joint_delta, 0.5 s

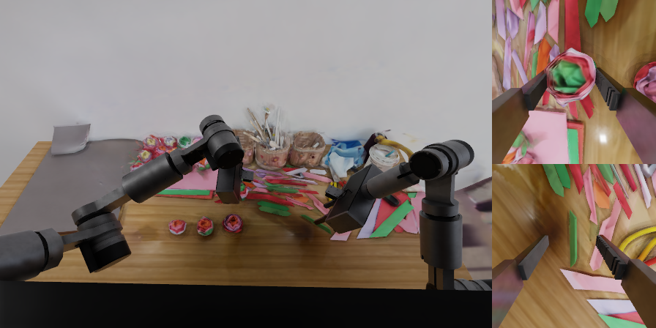R joints 129 -81 -98 -102 34 122 -29, 457 -214 70, 20 28 -94, 81 -58 0, 55. L joints -129 -110 147 -72 -19 96 30, 544 19 43, 16 -16 -97, -98 4 -17, 46. Torso joints 543. Base. Head 0 50. Camera 143 0 653, 64 0 -77, 2 -100 1

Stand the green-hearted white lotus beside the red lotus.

R500500500500500500500501 L611432585390587565388498 B500500500 E500499
